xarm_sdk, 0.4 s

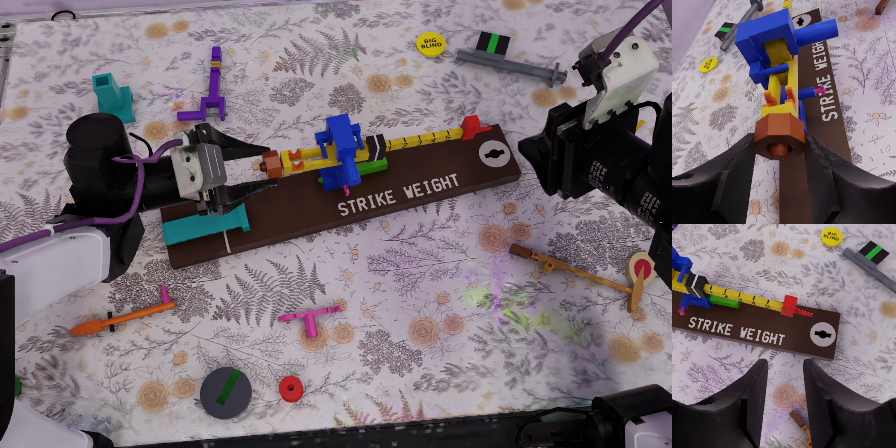R 301 -222 244, 84 37 -39, 40 -92 0, 28. L 347 85 147, 21 -97 -9, -92 -17 -35, 34. Camera -47 19 813, 42 -2 -91, -7 -100 -1
right.set_servo_cartesian([301.1, -221.5, 243.7, -179.6, -67.3, 23.4])
right.set_gripper_position(279)
left.set_servo_cartesian([346.7, 85.0, 146.7, -105.1, -68.8, -153.5])
left.set_gripper_position(335)

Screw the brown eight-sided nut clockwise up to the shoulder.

right.set_servo_cartesian([301.1, -221.5, 243.5, -179.6, -67.3, 23.4])
right.set_gripper_position(282)
left.set_servo_cartesian([345.1, 83.5, 145.8, -99.9, -57.2, -159.9])
left.set_gripper_position(236)
